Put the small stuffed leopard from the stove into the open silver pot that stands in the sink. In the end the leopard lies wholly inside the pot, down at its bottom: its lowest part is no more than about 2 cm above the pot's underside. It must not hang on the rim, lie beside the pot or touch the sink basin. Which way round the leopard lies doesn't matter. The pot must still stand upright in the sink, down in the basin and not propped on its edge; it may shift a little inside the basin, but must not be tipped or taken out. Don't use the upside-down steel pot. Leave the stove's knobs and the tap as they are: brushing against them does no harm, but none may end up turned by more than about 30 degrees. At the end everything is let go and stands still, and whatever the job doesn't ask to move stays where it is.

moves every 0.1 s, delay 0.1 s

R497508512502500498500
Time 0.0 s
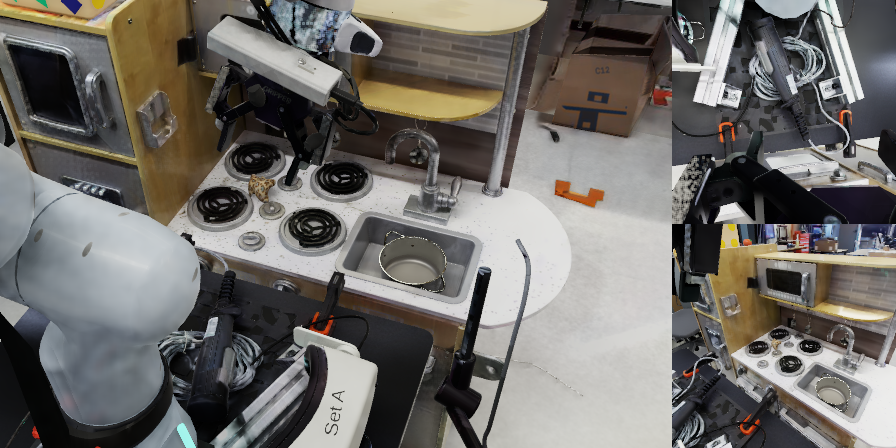C543 R472635417466592482411475539084e430535335

R494517524504500497500
R491525536506500495500
R490522531504501496500
R490523533504501496500
R490524535505502496500
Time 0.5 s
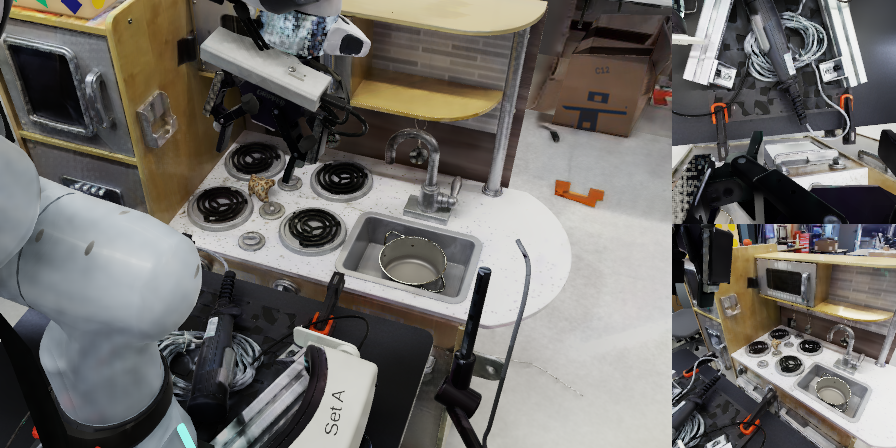C543 R470641425470595486410477536084e432534338

R490527540506502495500
R491522532505502496500
R491523532505502496500
R491524535505503496500
R490526540506503495500
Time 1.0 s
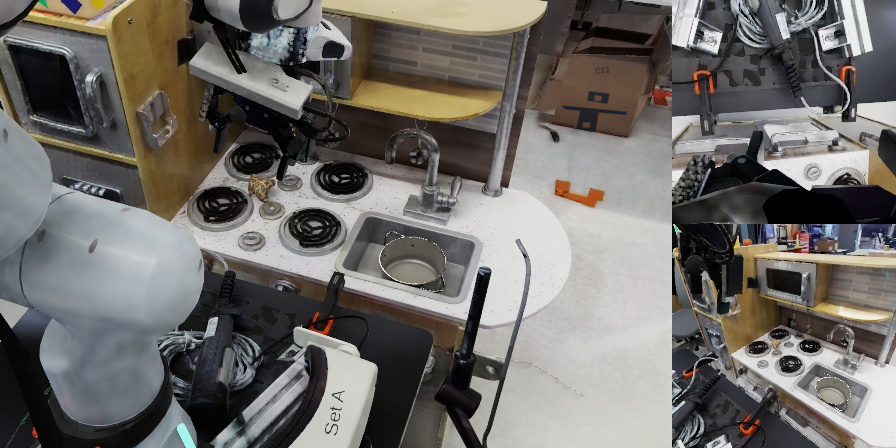C543 R467649437476597493409480535084e435532345

R491521532504502496500
R490523532505502496500
R491525535505502496500
R490527540506502495500
R491523531505502496500
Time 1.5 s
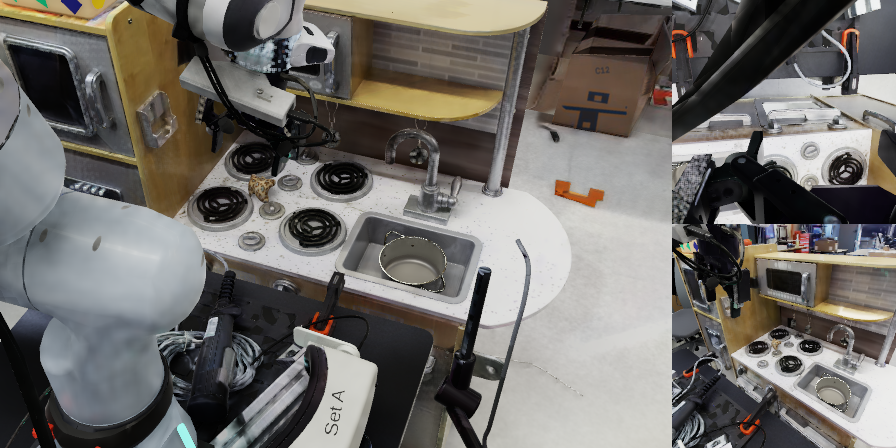C543 R465657449481598500408483534084e437531354

R491524533505502496500
R492525536506502496500
R491527541506502495500
R492522533504502497500
R492523535504502497500
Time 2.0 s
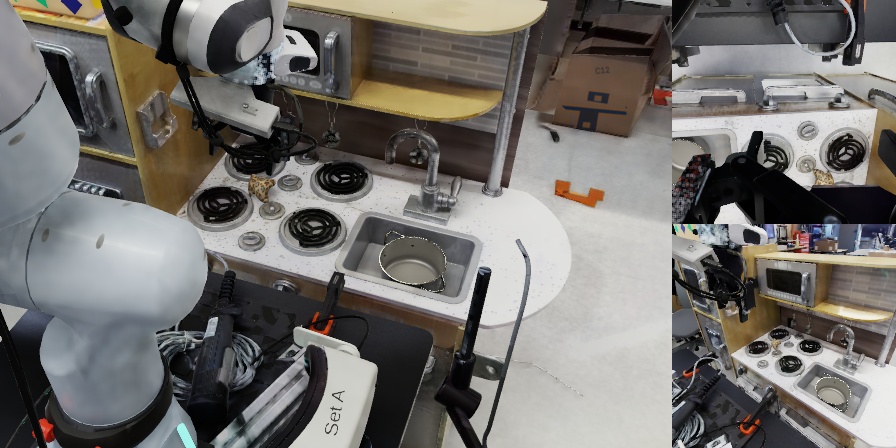C543 R462666460487599506407486533084e440531366

R493524539506502496500
R493527545507503496500
R493523536505502497500
R492525538505502497500
R493526540505502496500
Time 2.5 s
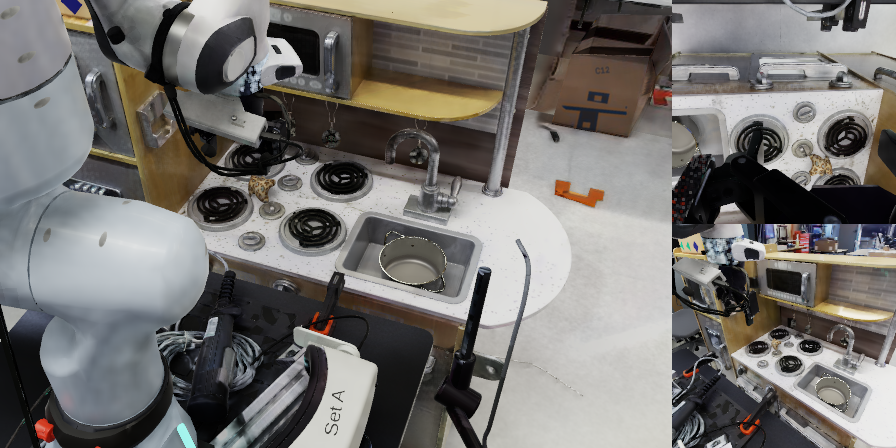C543 R459675471493599513406489533084e441533380

R492528545506502496500
R493524537505502497500
R494526538505502496500
R495528540506502496500
R494530544506502495500
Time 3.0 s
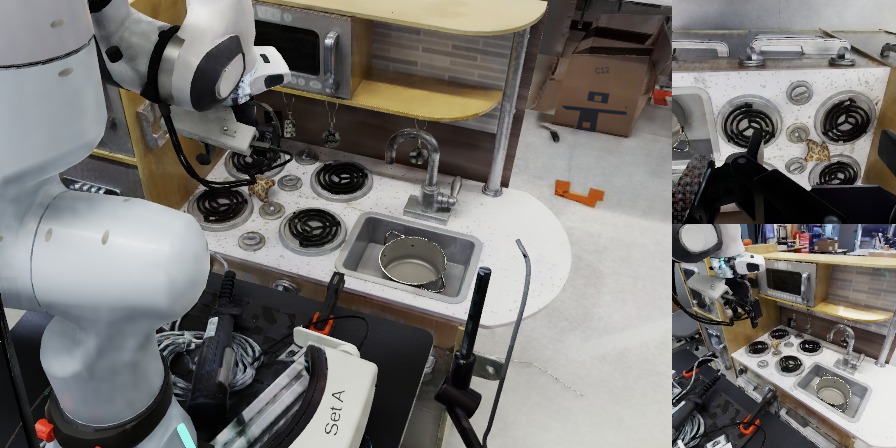C543 R456683482497598519406491533084e442538393

R496525536505501496500
R497527537505501495500
R499529539506501494500
R499531543506501494500
R499526535505501495500
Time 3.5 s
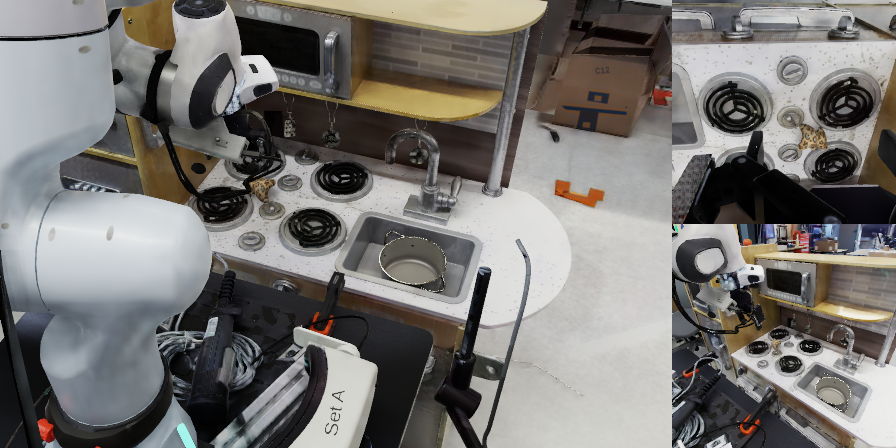C543 R454692494503597526406494534084e440545407

R499529536505501495500
R500530538506501494500
R500533542507501494500
R500527535506500495500
R501530536506500495500
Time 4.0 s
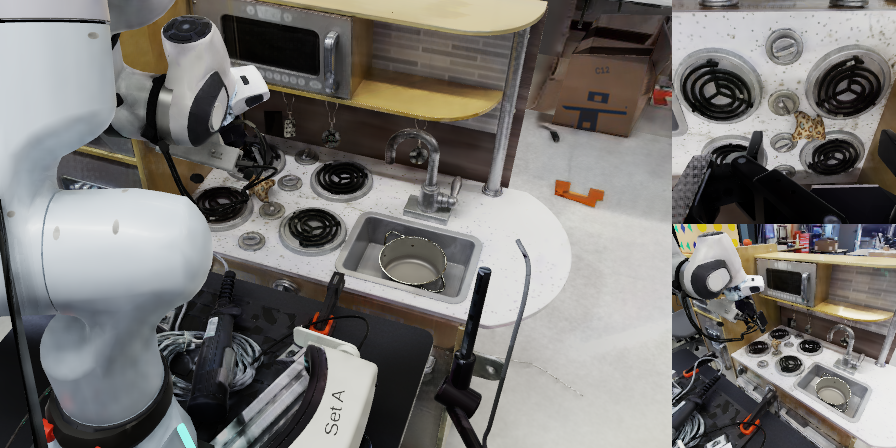C543 R452702504508594532406497534084e436555419

R503531538506501494500
R503533540507501494500
R502528535506501494500
R502528531505501496500
R504525527504501497500
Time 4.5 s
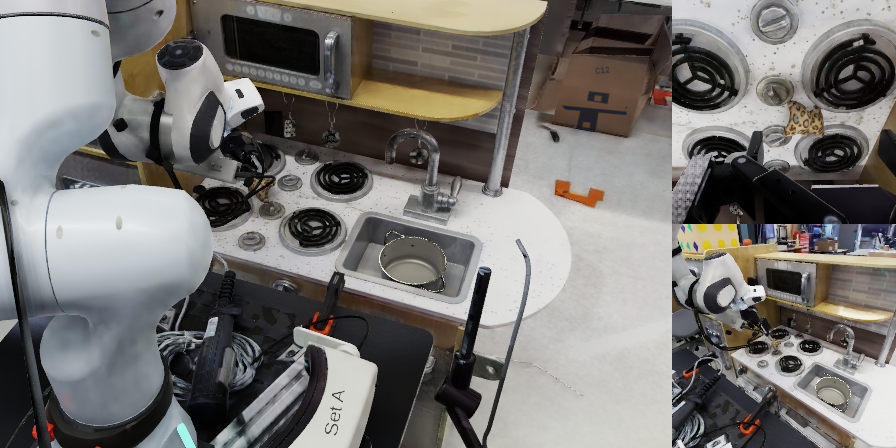C543 R451712514513592537406500533084e431567429

R506521525503502498500
R507518522502502499500
R506515519
R504512516
R504511514
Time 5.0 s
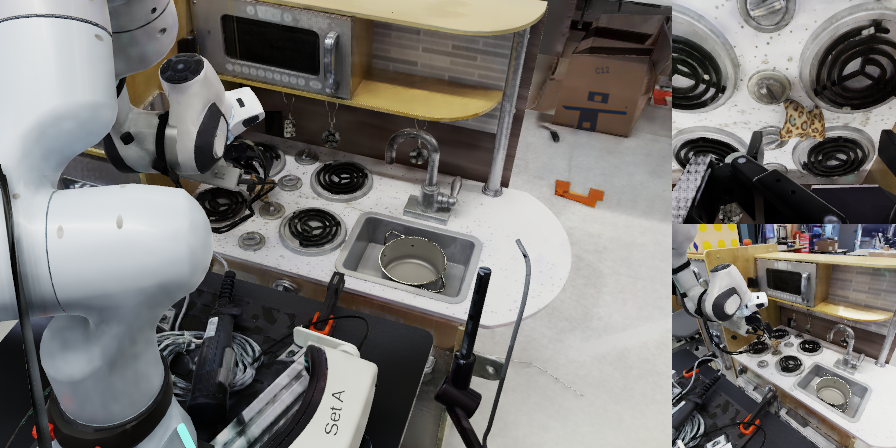C543 R451719520514591539406501533084e429575433

R504510513
R505510512
R505510511
R505508509
R505506508
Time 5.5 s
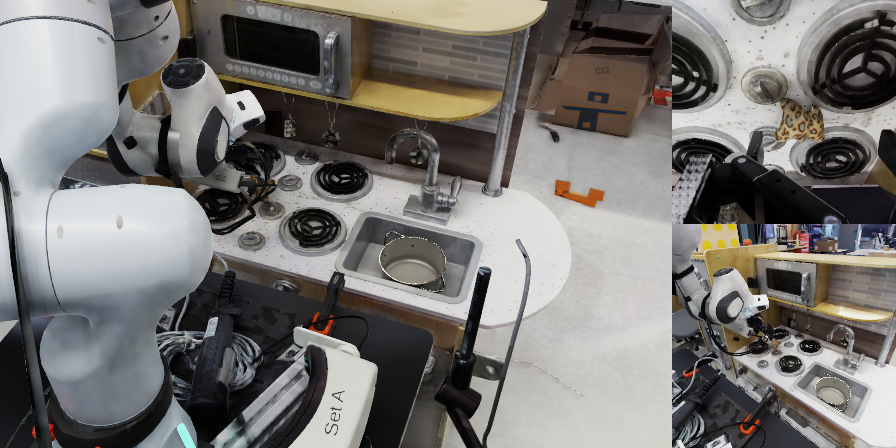C543 R451722523515591539406501533084e429579435

R505504506
R505503505
R505502504
R505502504
R504502503
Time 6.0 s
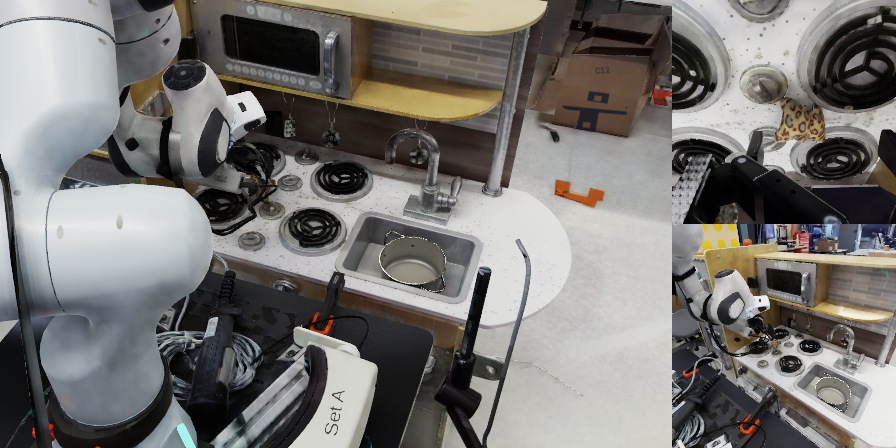C543 R452723524515591540406501533084e429580436

R502502502
hold
hold
hold
hold
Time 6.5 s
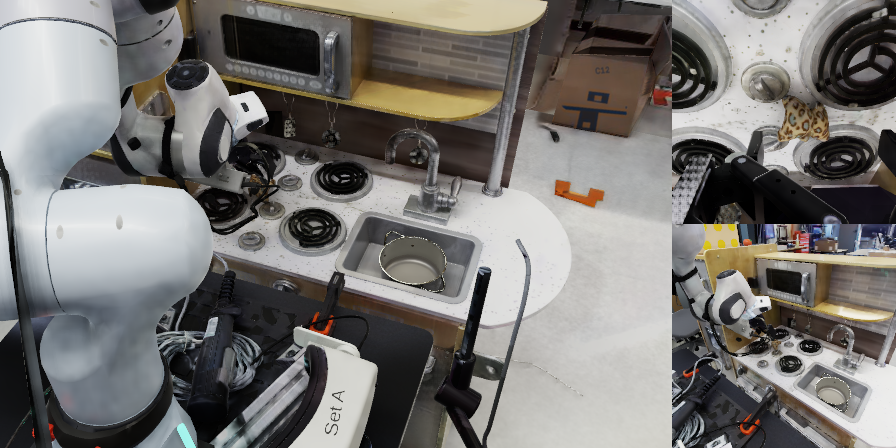C543 R453724525515591539406501534084e429581436

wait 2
R505502511503501500500
R510506523506503499500
R514515530508505499500
R515524532510505499500
R511523525508504499500
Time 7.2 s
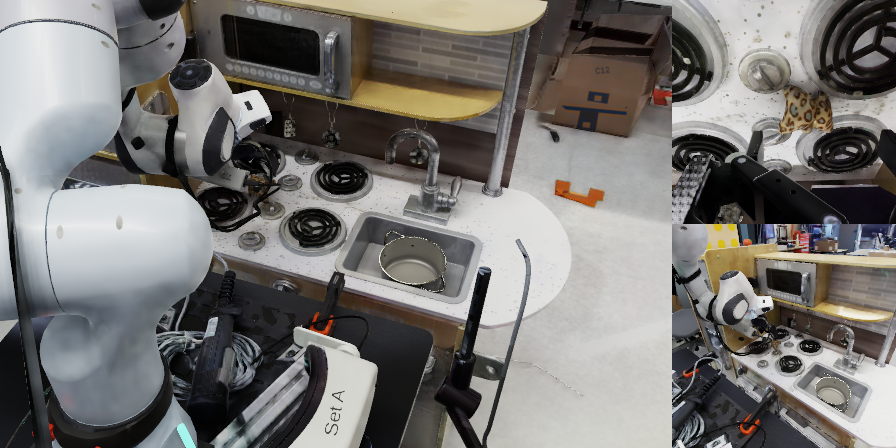C543 R455725529516590541407499538084e430584437

R508526519507502499500
R505525515505501499500
R504522514504500499500
R504519513504500499500
R504516512504500499500
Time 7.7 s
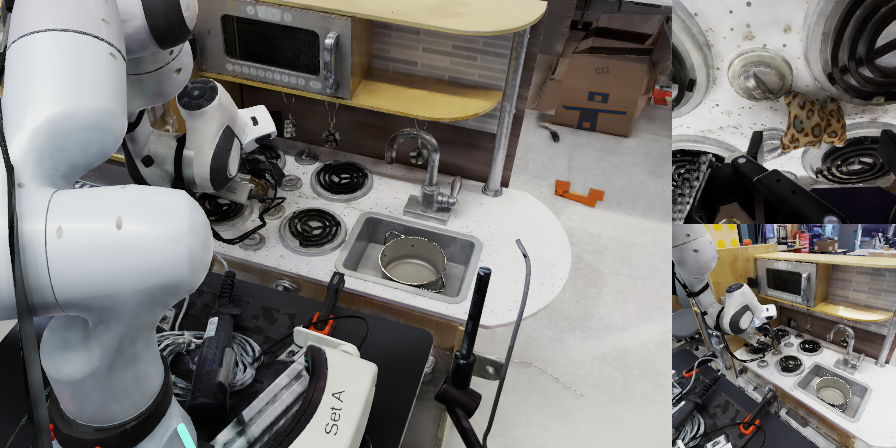C543 R457734534518588544408498540084e430595441

R504513510504500499500
R504511509504499499500
R504510508503499499500
R504509508503499500500
R503509508503499500500
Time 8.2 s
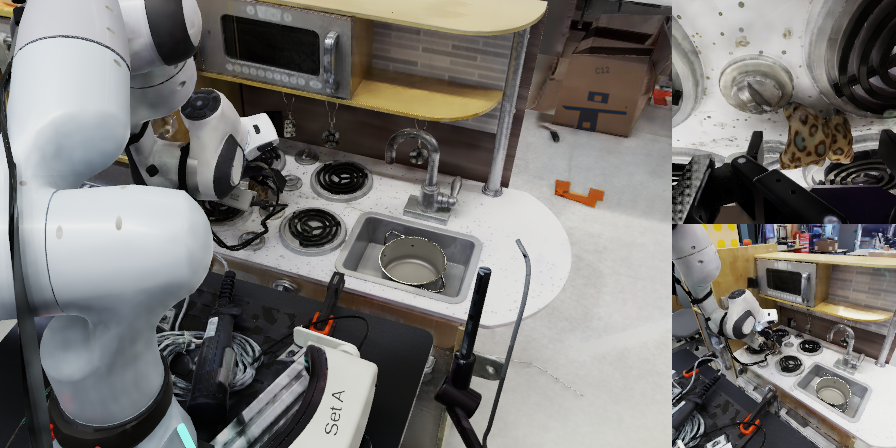C543 R457739536518588544408499540084e430601442

R502507507503499500500
R501505506503499500500
R499502505
R499501504
R499500503
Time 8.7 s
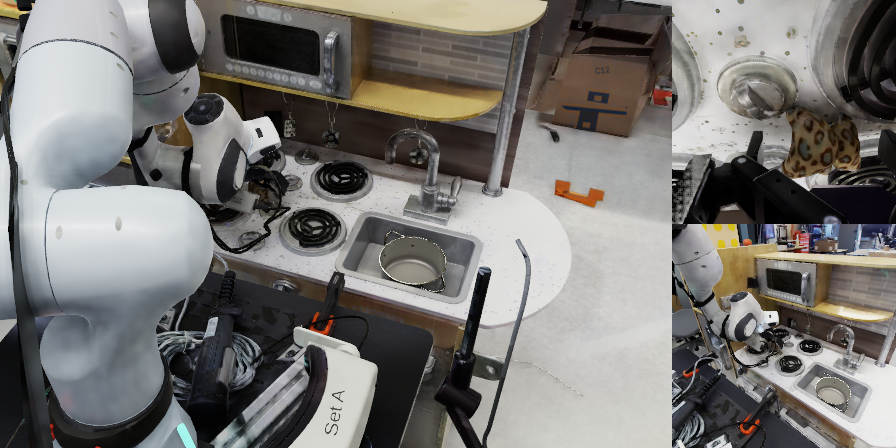C543 R458741537518588545408498540084e431604442

R499500503
R499500502
hold
hold
hold
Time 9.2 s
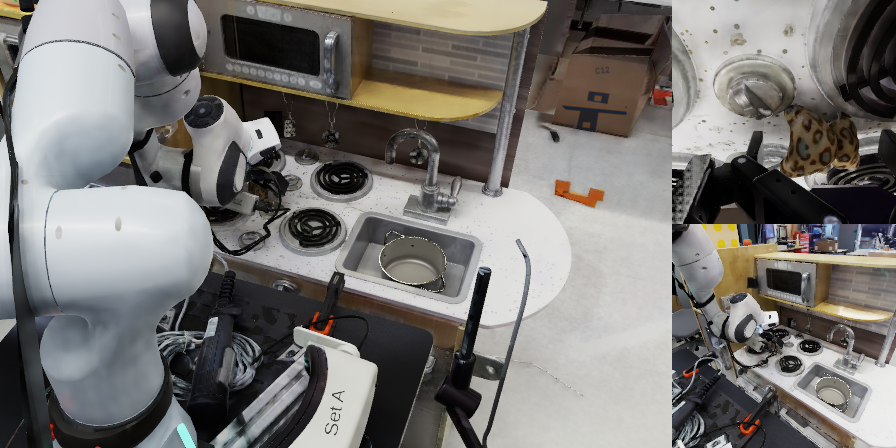C543 R458741537518587546409497540084e431604442

hold
hold
hold
hold
hold
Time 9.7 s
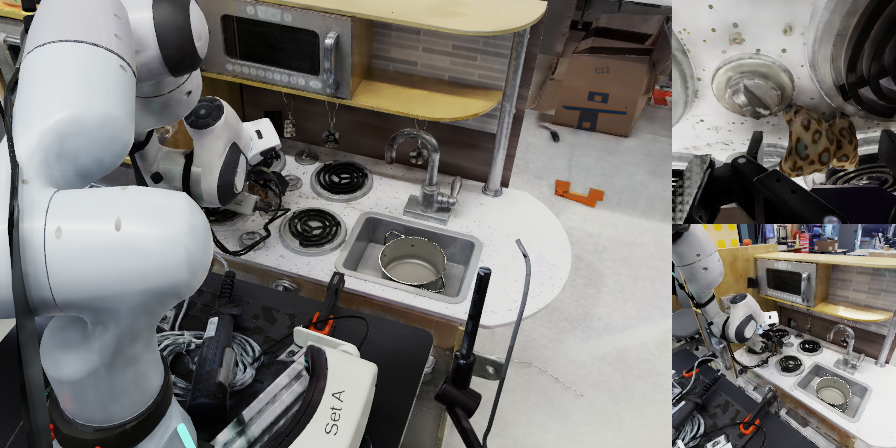C543 R458741537518586547408497540084e432605442

R500499500500500500460
R500499500500500500460
R500499500500500500460
R500499500500500500460
R500499500500500500460
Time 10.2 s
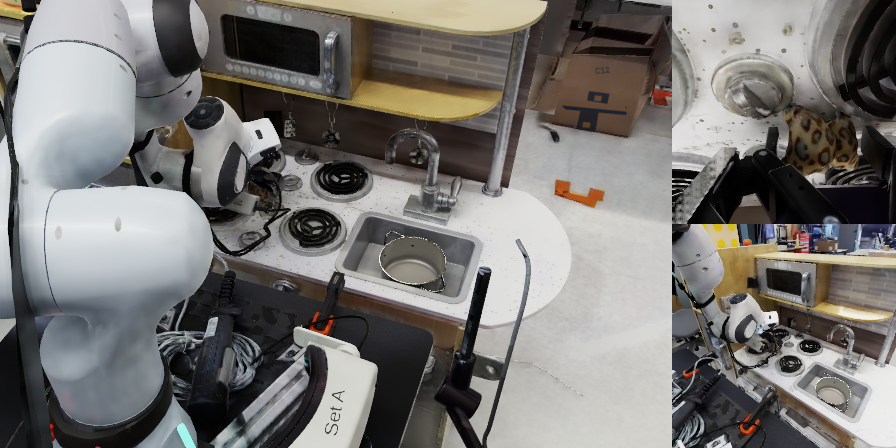C543 R458741537518586547408497540059e432605442

R500499500500500500460
R500500499500500500460
R500500499500500500460
R500500499500500500460
R500500499500500500460
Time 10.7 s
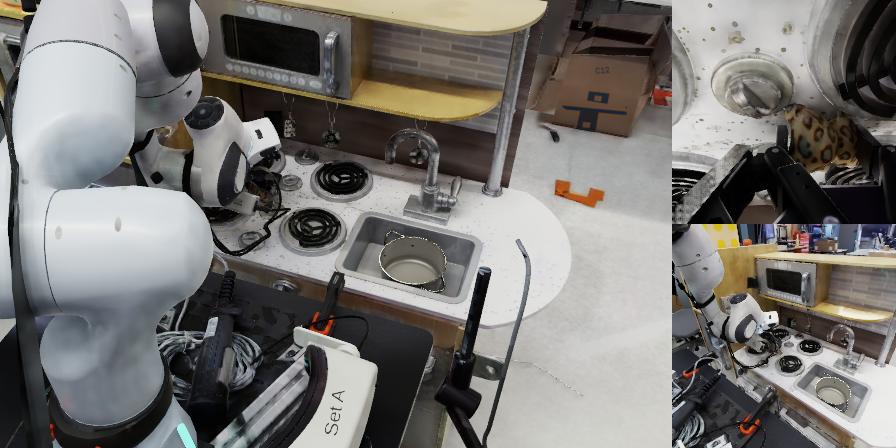C543 R458741538518586547408497540050e432604442

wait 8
R507480493
R514459487
R528449476498500500490
R539443466497500501490
R542452460494500502490
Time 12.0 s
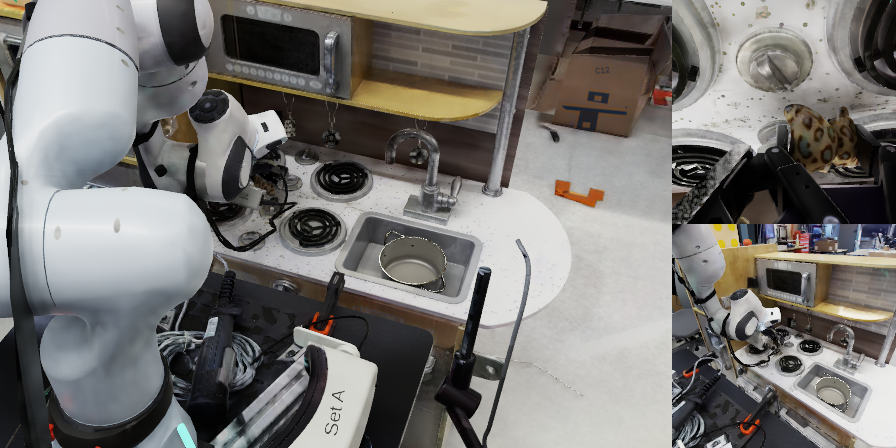C543 R463734536519585549408497540050e435598441

R541462458493500503490
R537471459492499503490
R521482468492499503490
R520487469491499503490
R522489469491500503490
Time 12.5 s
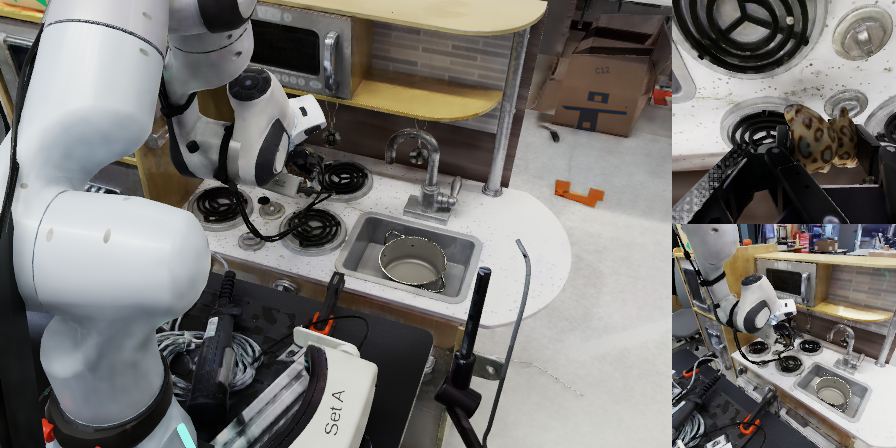C543 R480722526517588545408498540050e449583436

R528490467491500503490
R523491473492500503490
R526492472492500503490
R528493471491500503490
R532494468491500504490
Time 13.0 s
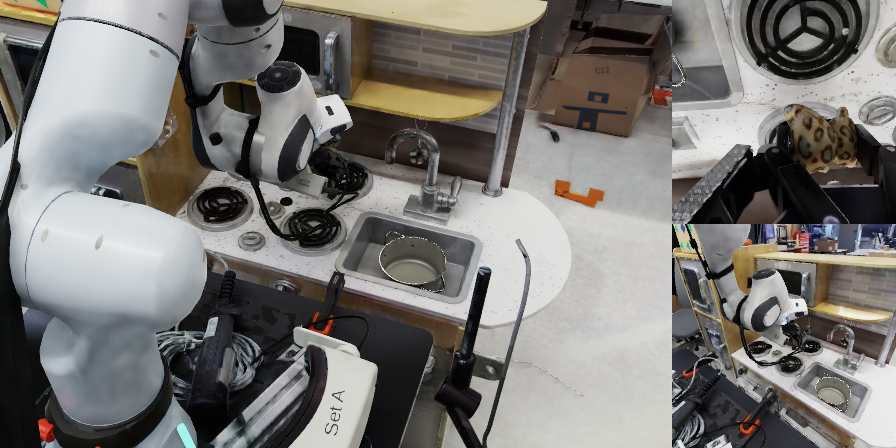C543 R490720519516591539408498540050e458578432

R524494474492500503490
R527495473492500503490
R528497472491500503490
R532499469491500504490
R524498475493500503490
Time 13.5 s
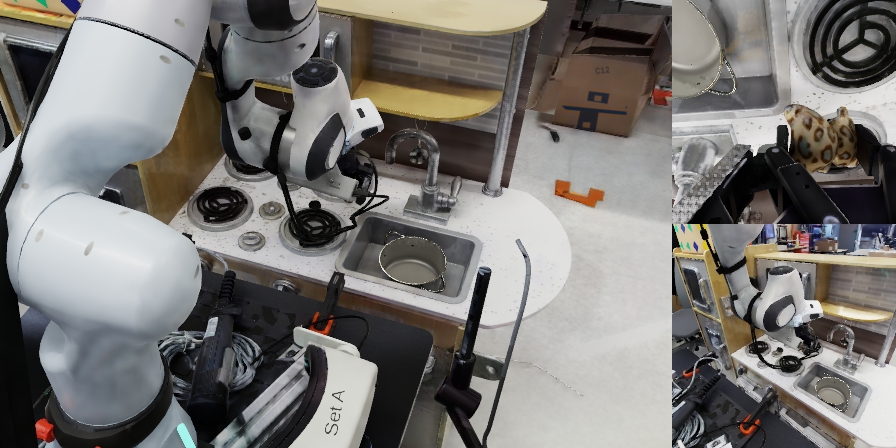C543 R502720511514593533409499540050e467576427

R527500475493500503490
R529502475492500503490
R533505473491500504490
R526503480492500503490
R529506482493500503490
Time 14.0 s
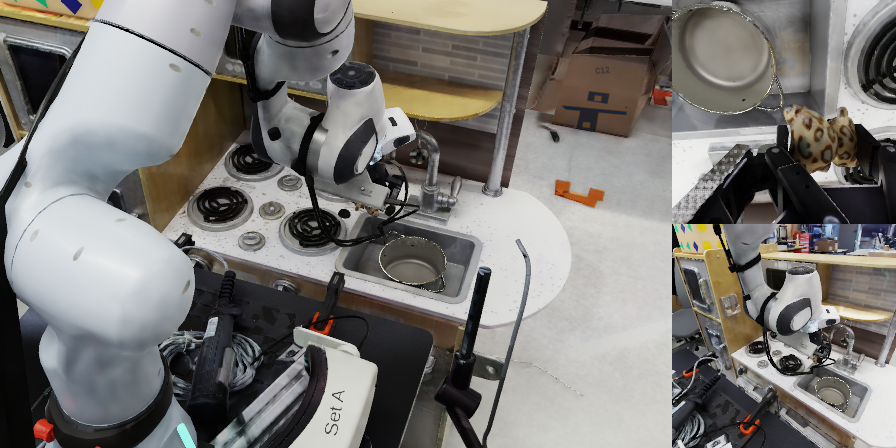C543 R514721502511596527409499540050e475575422

R530509482492500503490
R532513482492500503490
R528513486493500503490
R524517489494500503490
R519520492495500502490
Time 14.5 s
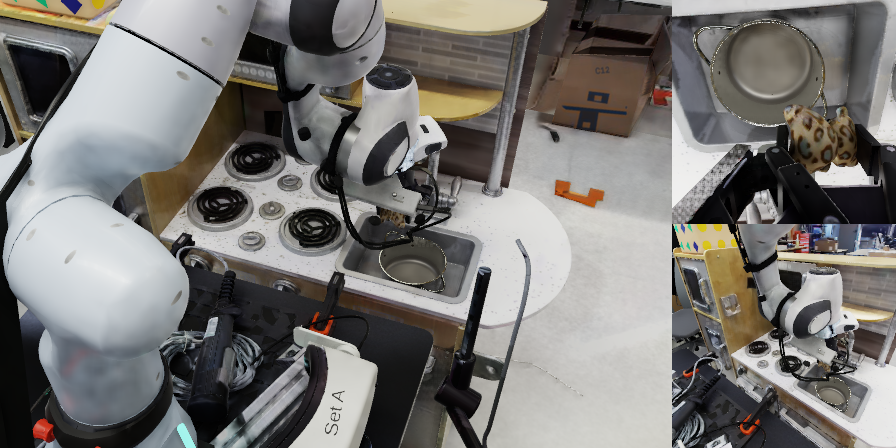C543 R525723495509597521408500540050e481576419

R516521494496500502490
R514520496496500502490
R513518497496500502490
R512515498497501502490
R511513498497501502490
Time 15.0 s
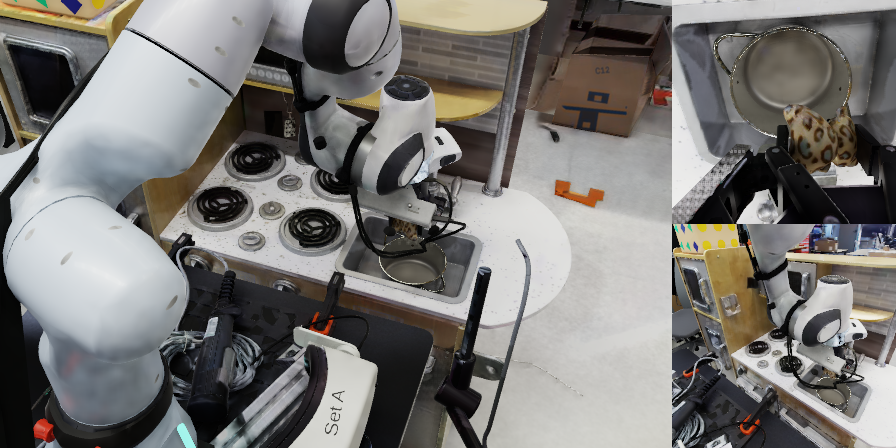C543 R530728492508598519408500540050e485580418

R510512497497500502490
R509512497496500502490
R509512497496500501490
R507510498497500501490
R505509498497500501490
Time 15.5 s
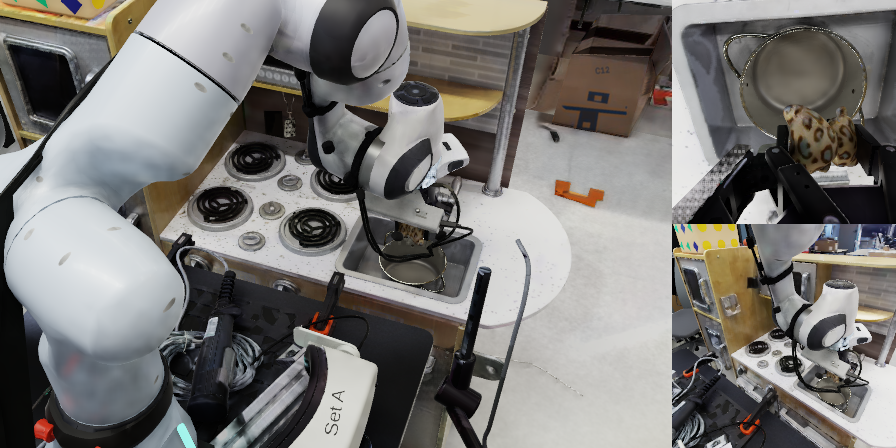C543 R533730492508598518408500540049e487582418

R504507498497500501490
R503506498497501501490
R503506499497501501490
R503506498497501501490
R503505499
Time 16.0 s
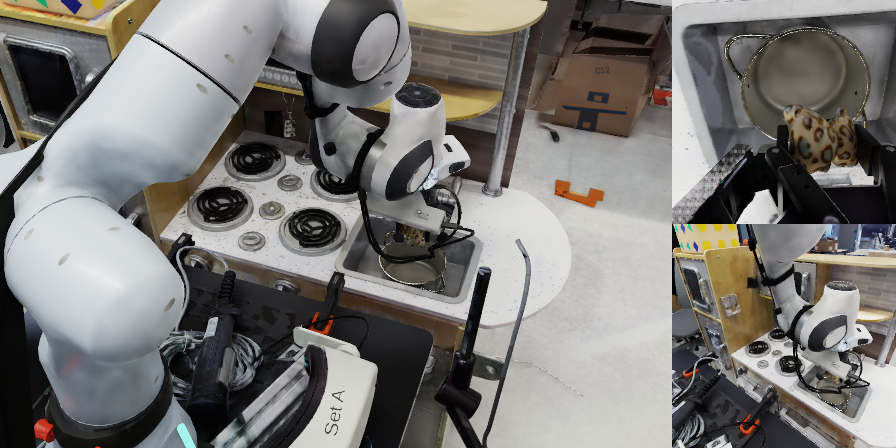C543 R533731491507598517408500540049e487583418

R503504499
R502502499
R502501499
hold
hold
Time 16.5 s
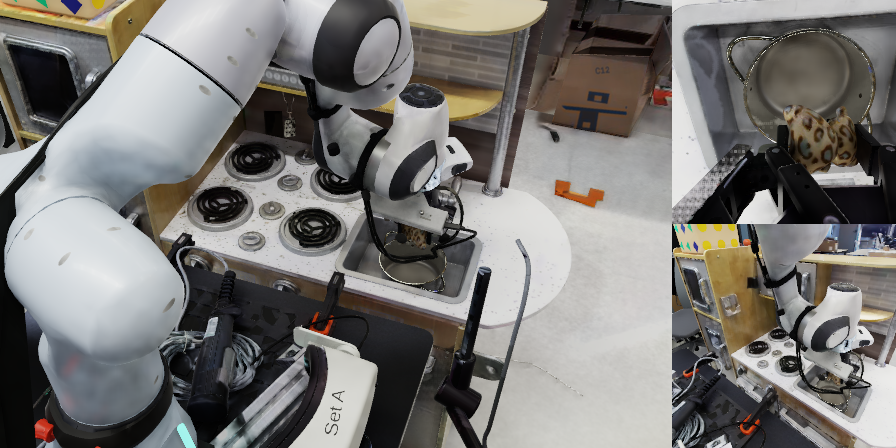C543 R534732491506599516408500540049e487584419

hold
hold
hold
hold
hold
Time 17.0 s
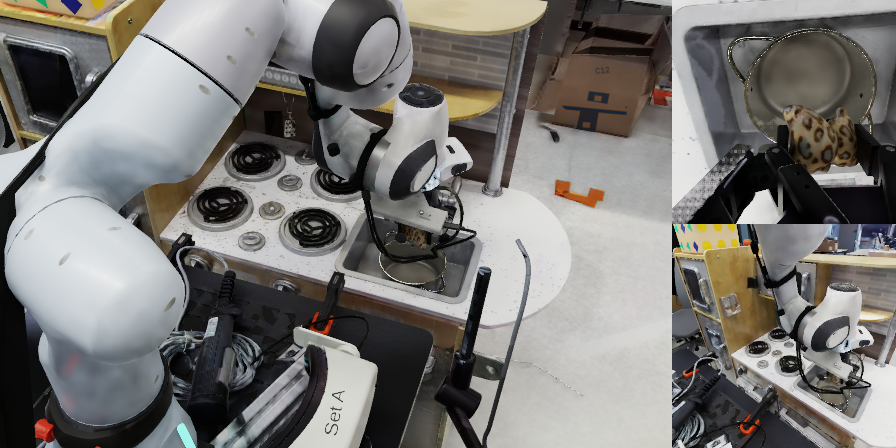C543 R534732491507599515409500541049e487585419

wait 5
R499514499
R498528499501499501490
R498539499
R500536501
R503535503
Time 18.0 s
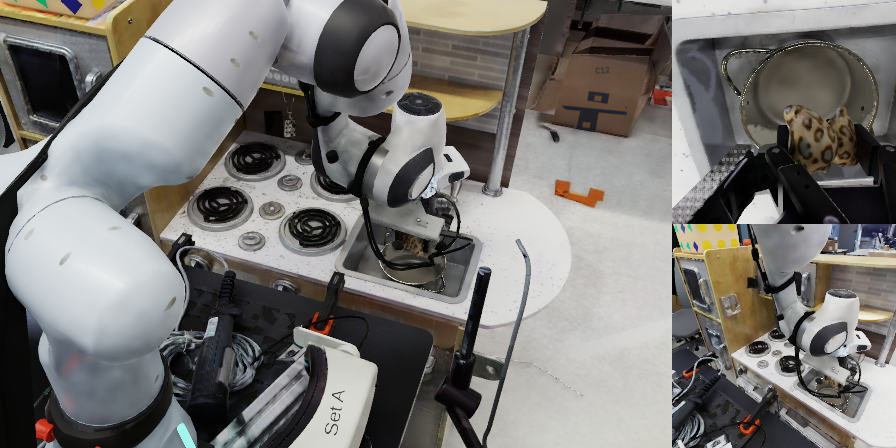C543 R533738490506599514409499541049e488588420

R505530505503499499490
R506527506503499498490
R506524506503499498490
R506521506503499498490
R505518506503499498490
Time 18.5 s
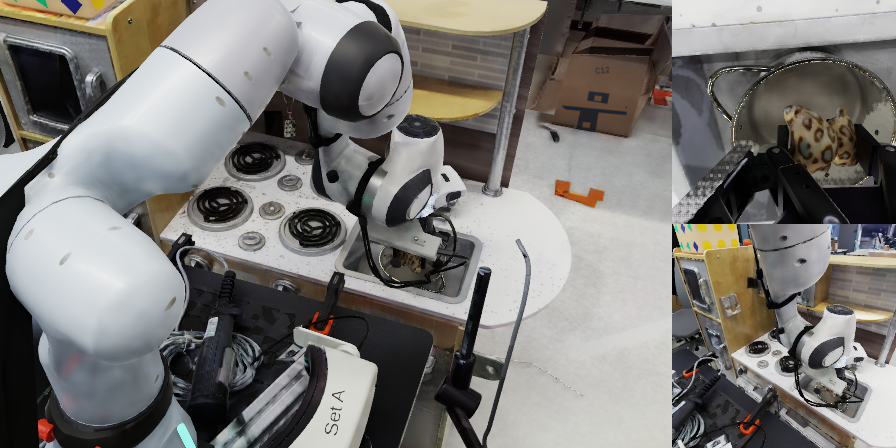C543 R533747489505599514409499541049e489596421

R504516506503498498490
R504515506503498498490
R504515505503498498490
R504514505503499499490
R503511505503499499490
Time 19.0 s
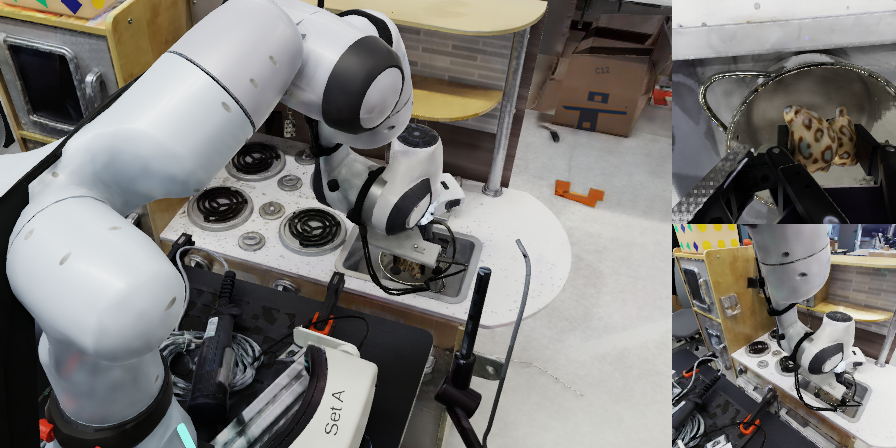C543 R533751490505599514409499541049e489600422

R503508505503498499490
R503506505503498499490
R503505504503498499490
R503504504503498499490
R502505503502498499490
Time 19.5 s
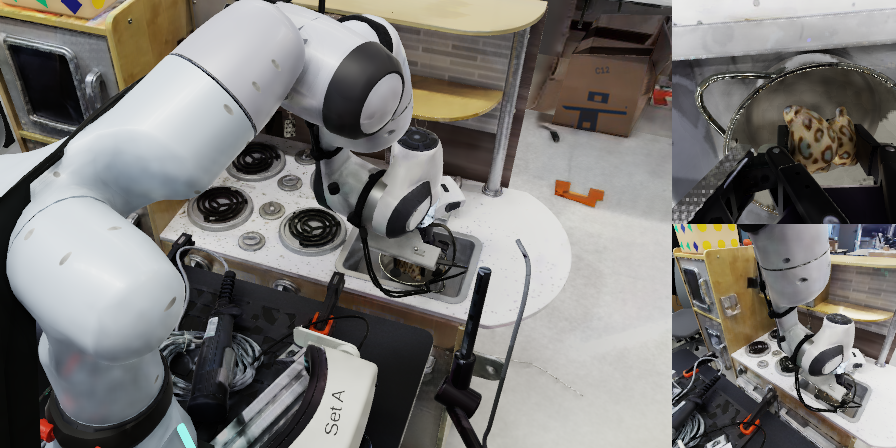C543 R533752490505599514409499541049e490601422

R502504503
R501503502
R501502502
hold
hold
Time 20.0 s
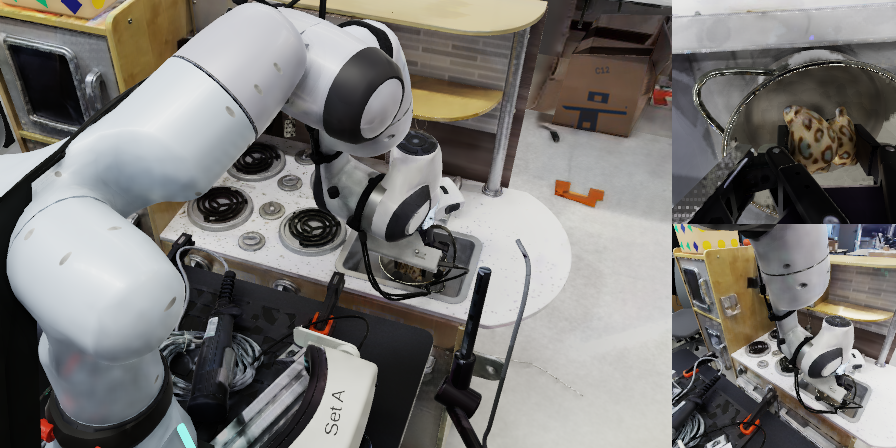C543 R534754491506599515408500540049e490603422

hold
R499499500501501500524
R499499500501501500524
R498499500500501501524
R497500499500501501518
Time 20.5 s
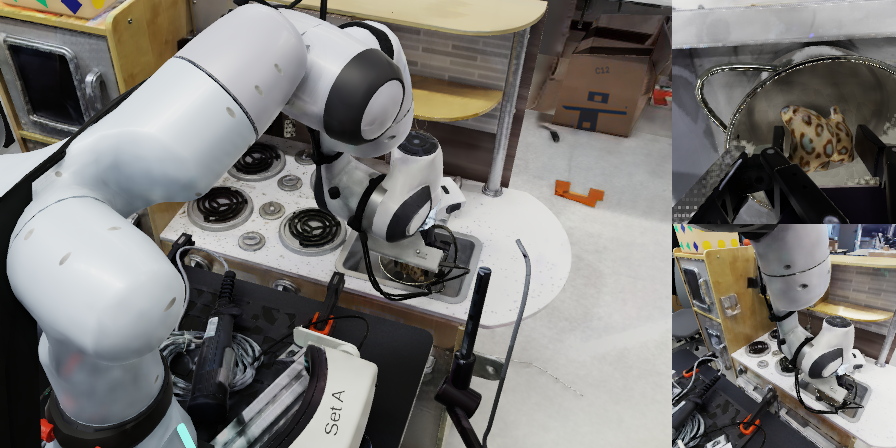C543 R534754491507598516408500540059e490603422

R498500499500501501509
R498500498
R498500498
R498499498
R498499498
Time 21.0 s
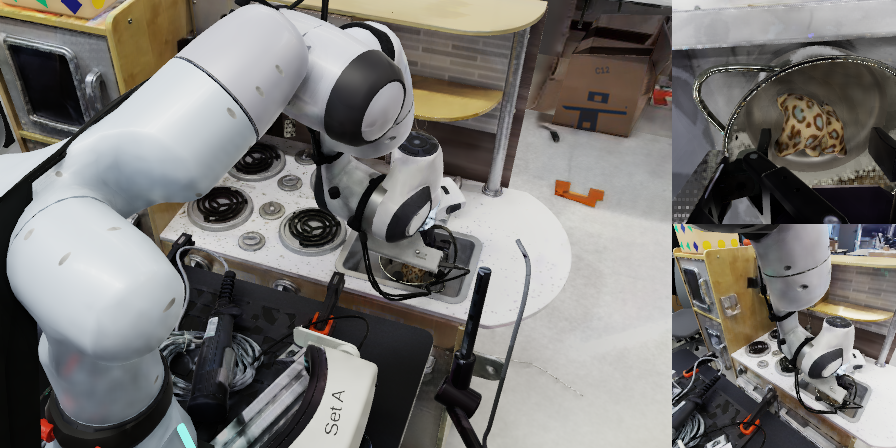C543 R534754491506598517408499540073e490603422

R498499498
R499499498
hold
R499474497
R499450496
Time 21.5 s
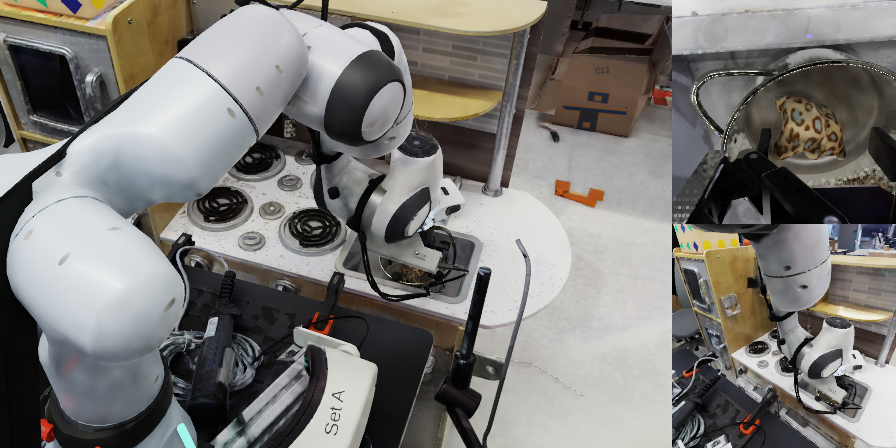C543 R534754491506598516409499541073e490602422

R497428492
R495413488
R493431486498499501511
R489432480497499501511
R487432476497499502509
